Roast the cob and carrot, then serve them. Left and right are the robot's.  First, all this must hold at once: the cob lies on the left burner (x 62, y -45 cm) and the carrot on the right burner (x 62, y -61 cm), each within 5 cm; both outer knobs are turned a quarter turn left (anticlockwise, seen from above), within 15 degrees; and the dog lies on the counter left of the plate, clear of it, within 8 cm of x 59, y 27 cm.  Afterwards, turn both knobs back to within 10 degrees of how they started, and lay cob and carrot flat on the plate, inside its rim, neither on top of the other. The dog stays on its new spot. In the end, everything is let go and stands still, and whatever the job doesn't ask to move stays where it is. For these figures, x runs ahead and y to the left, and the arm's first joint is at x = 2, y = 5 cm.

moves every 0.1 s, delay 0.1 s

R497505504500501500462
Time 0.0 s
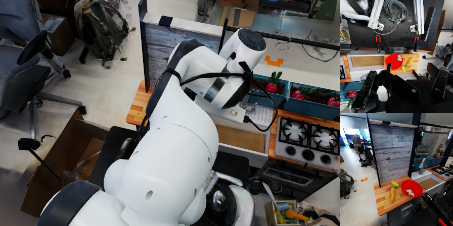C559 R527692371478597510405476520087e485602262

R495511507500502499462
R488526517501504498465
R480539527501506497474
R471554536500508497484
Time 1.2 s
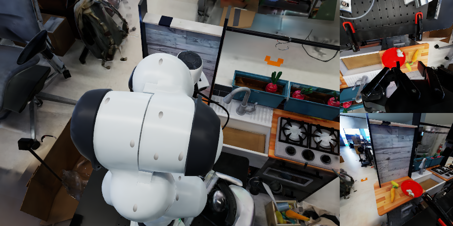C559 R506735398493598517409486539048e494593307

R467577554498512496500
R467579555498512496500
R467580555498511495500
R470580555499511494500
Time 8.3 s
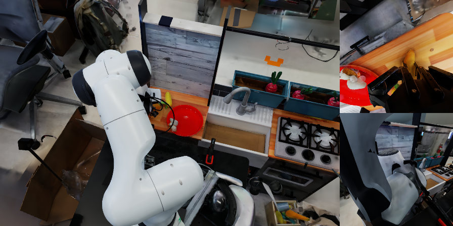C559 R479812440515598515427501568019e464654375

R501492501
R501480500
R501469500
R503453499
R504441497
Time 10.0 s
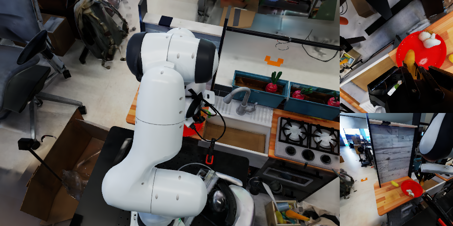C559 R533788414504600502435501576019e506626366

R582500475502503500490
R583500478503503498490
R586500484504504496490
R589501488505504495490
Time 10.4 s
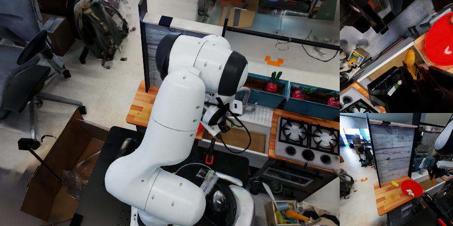C559 R558788403504600502439501579019e522626361

R592504493506503492490
R595507496507503491490
R597512500508503488490
R599515503509503487490
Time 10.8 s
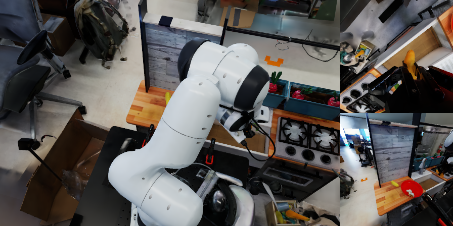C559 R585785397509599506443500582019e534627355

R599517505509503486490
R600518506510504486490
R602518506510504485490
R603518507510504485490
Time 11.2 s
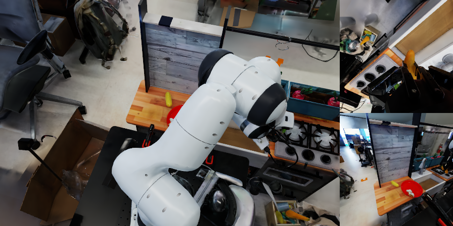C559 R616785394523596514448500585019e547636350

R603518506509503485490
R603518507509503484490
R604518507509503484490
R604519507509503484490
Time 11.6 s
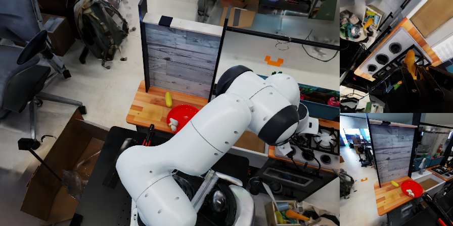C559 R642785392534592519452500587019e556646345

R597519507508503484490
R589519507508503485490
R569519509506501488490
R551519511505500490490
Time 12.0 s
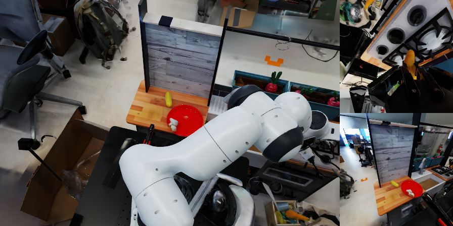C559 R668786390546586523456500590019e563660340

R531518512503499493490
R517516512502499495490
R508515511501499497490
R504513510
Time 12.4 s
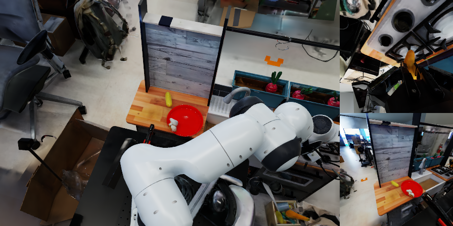C559 R678787391551582525457500590019e565670339

R502512508
R501512507
R500511506
R500508505
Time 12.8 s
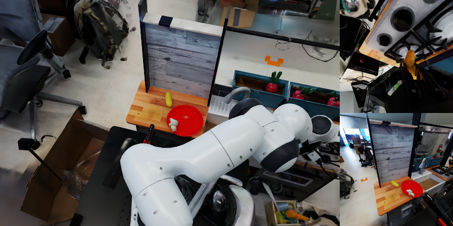C559 R678790392552582525456500590019e565673339

R501504504
R502499502
R502497500
R501497498
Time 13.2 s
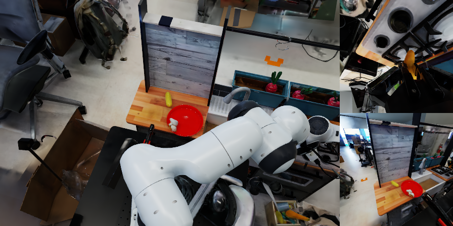C559 R678791393552582526456500590019e565675339

R500498498
R500499497
R499499497
R499499498
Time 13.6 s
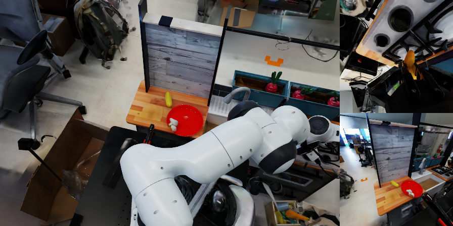C559 R679791393552581526456500590019e565675339

R499499499
R498499499
R498499499
R498500499
R498500499
R498500499
R498499499
hold
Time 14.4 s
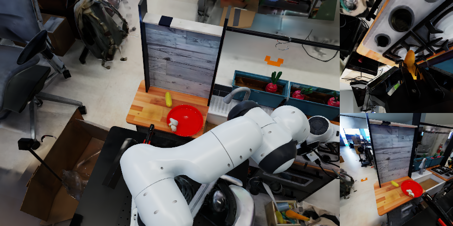C559 R679791393553581525456500590019e565675339

hold
hold
R500498500
hold
hold
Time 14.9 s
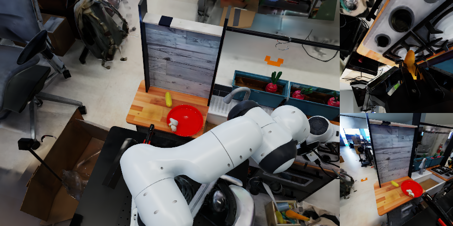C559 R679791393553581525456500590019e565675339

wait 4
R501504501
R503507502
R508516505
R512524507
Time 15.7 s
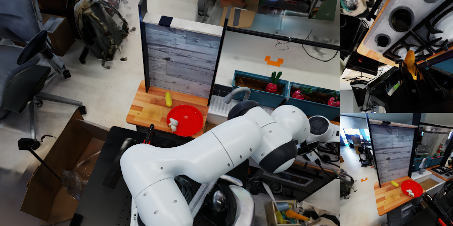C559 R678791393552581525456500590019e565676339

R516530509
R518534510
R516532510
R514528509502499497490
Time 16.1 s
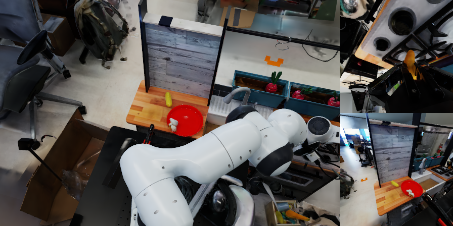C559 R680798394551583524456501590019e564684339

R512521508502499497490
R510516506502499498490
R509510504
R508507503
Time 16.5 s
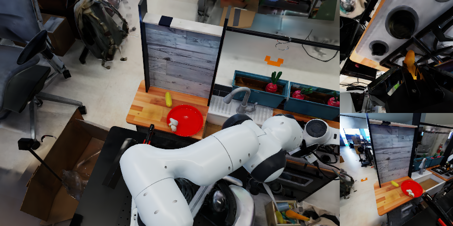C559 R682802395551582525456500590019e563692338

R507507501
R506507500
R505507499
R504507498
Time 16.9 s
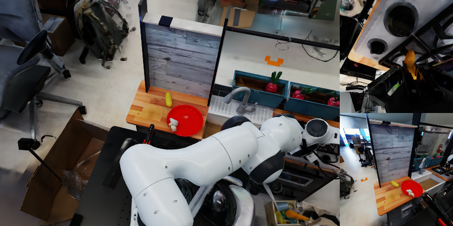C559 R682802396551582525456500590019e562694338

R504506498
R504505498
R503503499
R503500500
